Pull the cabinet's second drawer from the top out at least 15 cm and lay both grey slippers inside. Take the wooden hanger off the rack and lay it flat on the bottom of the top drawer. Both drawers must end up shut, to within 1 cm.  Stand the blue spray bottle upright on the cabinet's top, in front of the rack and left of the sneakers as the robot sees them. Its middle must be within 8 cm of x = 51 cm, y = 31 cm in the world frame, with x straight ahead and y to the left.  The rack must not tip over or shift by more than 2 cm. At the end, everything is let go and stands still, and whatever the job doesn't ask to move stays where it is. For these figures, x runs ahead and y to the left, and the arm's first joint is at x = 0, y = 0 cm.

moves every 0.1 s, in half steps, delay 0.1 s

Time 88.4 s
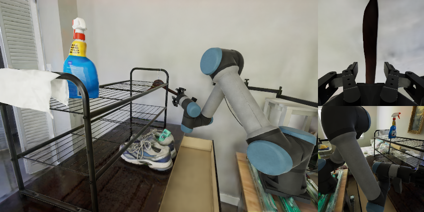C515 R531549526472486595463593503050

R501500504
hold
hold
hold
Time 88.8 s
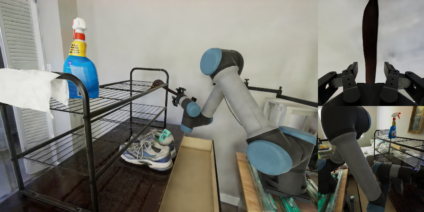C515 R531549527472486595463593503050

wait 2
R500500497500500500460
R500500497500500500460
R500500497500500500460
hold
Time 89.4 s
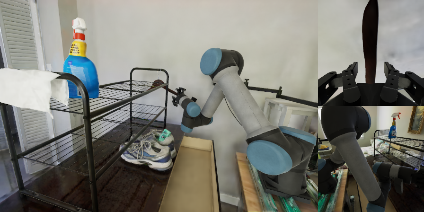C515 R531550527472486595463593503043

R500498500500500500460
R500498500500500500471
R500498500500500500479
R500498500500500500479
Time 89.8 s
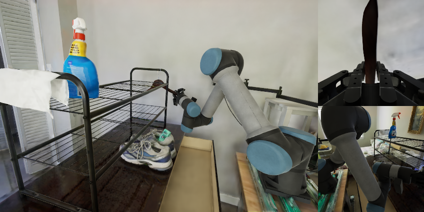C515 R531550527472486595463593503021

R500498500500500500479
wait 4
R501484502
R501470504501502502490
R503454508501506502490
R504444509501508502490
R506446518500516500490
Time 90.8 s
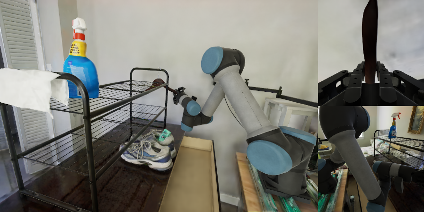C515 R531546527473486595462593503021

R506450523500520500490
R508458529500526500490
R510462532500528500490
R536450523497530502490
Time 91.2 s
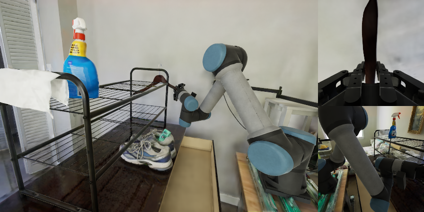C515 R532541530482486597463593506021

R561438513492528506490
R591422494487524509490
R616410476484518512490
R634404464480514514490
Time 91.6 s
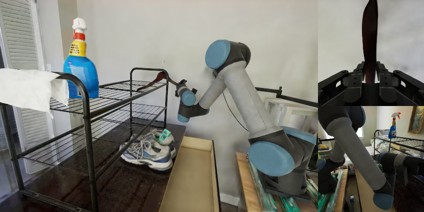C515 R540533531493490599461592507021

R645402455479510515490
R614426463484506512490
R617426461482506513490
R620426458481506511490
